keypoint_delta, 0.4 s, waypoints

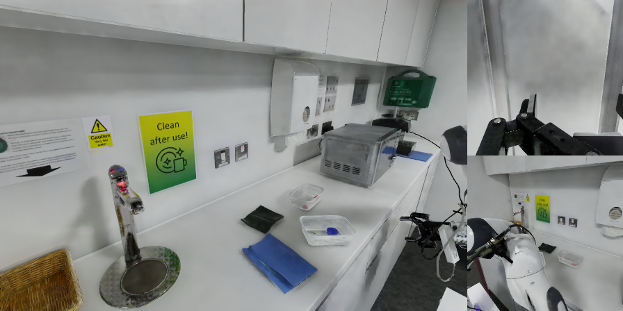R 743 625 838, -62 41 67, -27 -91 31, 87. Camera 539, 0 32 95, 100 0 0

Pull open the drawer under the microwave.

R494503509499500500499500500
